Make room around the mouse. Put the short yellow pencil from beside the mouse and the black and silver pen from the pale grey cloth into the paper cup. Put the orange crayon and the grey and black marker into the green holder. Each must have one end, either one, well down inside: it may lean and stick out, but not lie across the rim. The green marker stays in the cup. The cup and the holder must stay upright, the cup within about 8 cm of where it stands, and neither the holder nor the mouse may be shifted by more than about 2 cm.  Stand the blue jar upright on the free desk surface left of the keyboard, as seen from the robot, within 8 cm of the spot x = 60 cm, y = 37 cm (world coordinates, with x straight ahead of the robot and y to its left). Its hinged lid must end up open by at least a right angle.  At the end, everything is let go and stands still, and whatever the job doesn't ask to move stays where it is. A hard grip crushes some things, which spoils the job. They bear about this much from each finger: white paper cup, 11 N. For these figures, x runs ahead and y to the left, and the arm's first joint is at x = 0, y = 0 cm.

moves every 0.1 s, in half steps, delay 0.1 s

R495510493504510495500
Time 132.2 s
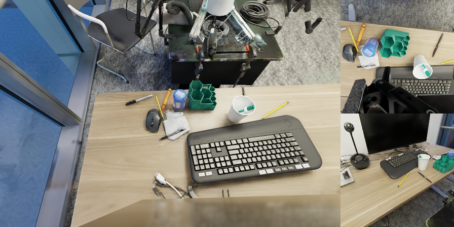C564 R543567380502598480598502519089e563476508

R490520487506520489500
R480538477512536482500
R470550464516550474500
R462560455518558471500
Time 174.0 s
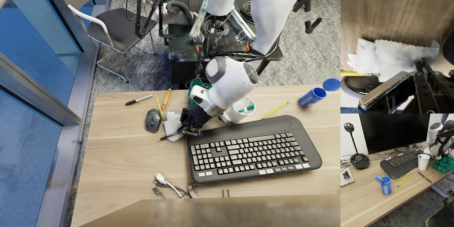C564 R509658305447582478537500407007e582542408

R551340525518504455493
R568322536523504439493
R586322546525504430493
R595330550526504426493
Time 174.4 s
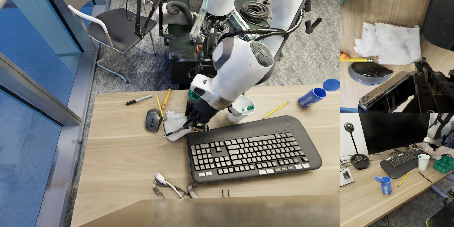C564 R515640305464592486534499406007e576526412

R607354552524504427493
R613378551523504429493
R618406550525504430493
R623426551525504433493
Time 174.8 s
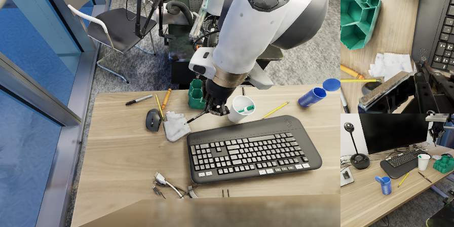C564 R533617311502600498532498405007e566510419

R628446551525504433493
R634458550525506436493
R629472549524506440493
R622480549524506445493
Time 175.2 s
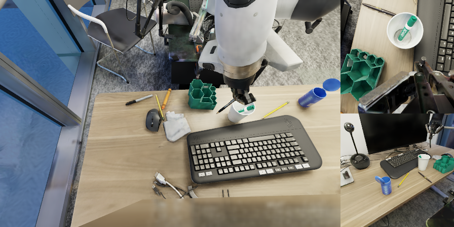C564 R556608318538592509529497404007e561507421

R593490541521506458493
R565498534518506468493
R529506525514504483493
R505510519509504492493
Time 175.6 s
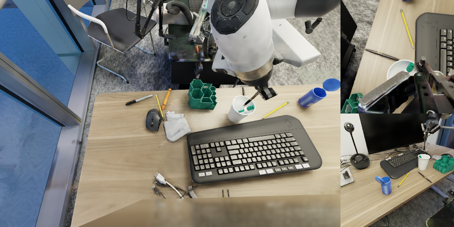C564 R573604322559579515528498404007e558508421

R490510515507504498493
R486510514507504501493
R483510515507504501493
R483510515506504502493
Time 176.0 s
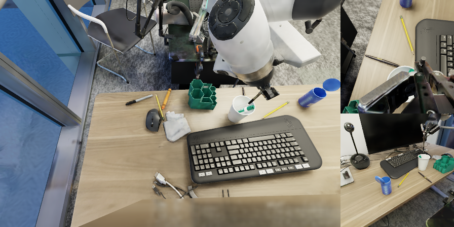C564 R575604323561577516528498404007e558509421

R486510512506504502493
R488508508506504502493
R493504505
hold
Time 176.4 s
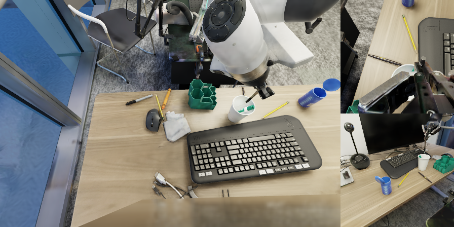C564 R573605324562577517527500404007e557509421

hold
hold
hold
R500520497
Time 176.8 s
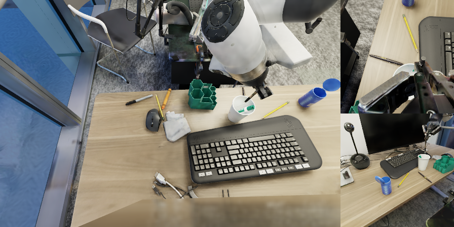C564 R573606325562577517526501403007e557509421

R500540497
R497572495
R495596491
R494610485
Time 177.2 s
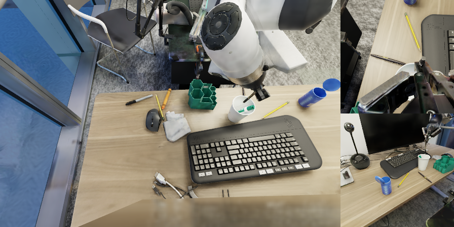C564 R573610326561577519526503403007e557511420

R495614481493498502493
R496600479492498501493
R497584475490498500493
R498564473490498500493
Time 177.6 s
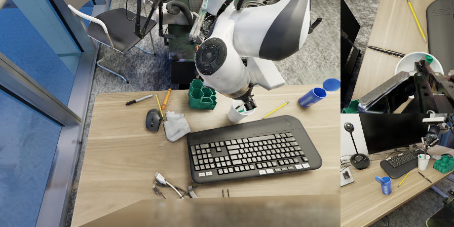C564 R572626326561577520525505403007e557517416

R498552473490498500493
R500534474491498498493
R501520476491498498493
R502510478491498498493
